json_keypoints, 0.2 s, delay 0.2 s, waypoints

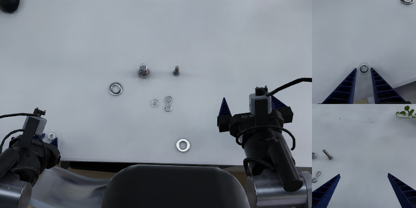R 343 -218 118, 80 12 -58, 16 -99 1, 103. L 244 276 18, 52 -15 -84, -29 -96 -1, 32. Camera 132 -5 1137, 18 0 -98, 3 -100 0
{"right": {"points": [246.4, -232.9, 188.1, 332.7, -157.1, 117.3, 352.8, -278.9, 119.1]}, "left": {"points": [181.2, 294.4, 118.3, 236.4, 251.1, 17.4, 251.6, 301.2, 17.8]}}

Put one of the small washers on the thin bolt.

{"left": {"points": [180.8, 294.6, 111.9, 236.5, 251.2, 11.5, 251.5, 301.1, 11.8]}}
